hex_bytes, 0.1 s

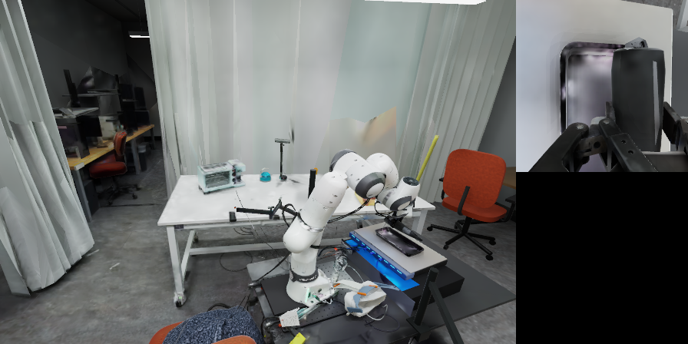R 770 729 1169, 17 91 38, 88 -31 35, 47. Camera 926, 0 34 94, 100 0 0

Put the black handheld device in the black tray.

800800800800800800EEF
